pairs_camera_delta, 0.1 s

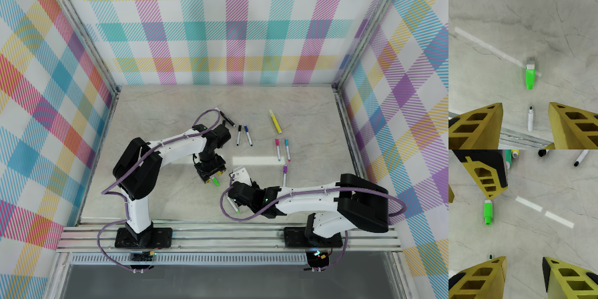R 54 140 939, -30 -19 93, 88 -43 20, 33. L -43 107 966, 12 63 77, 83 -48 27, 42. Camera 952, -1 -50 -87

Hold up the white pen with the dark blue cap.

R: position x=+6 y=-37 z=+7 rotation rx=-0.9 ry=-0.1 rz=+0.8 grip=+1 | L: position x=+3 y=-4 z=-31 rotation rx=-0.4 ry=-0.4 rz=-0.1 grip=+1
